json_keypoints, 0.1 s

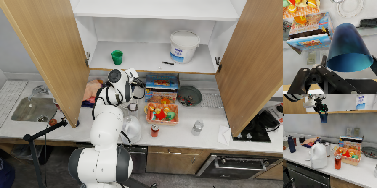R 616 216 477, 60 10 -79, -14 99 2, 81. Camera -104 -195 1374, 58 26 -77, 42 -91 0
{"arm": {"points": [544.0, 204.5, 572.6, 623.0, 165.9, 476.6, 609.3, 265.9, 478.1]}}

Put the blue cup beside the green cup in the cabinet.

{"arm": {"points": [547.5, 164.4, 647.5, 623.7, 138.1, 549.8, 608.4, 217.8, 550.1]}}
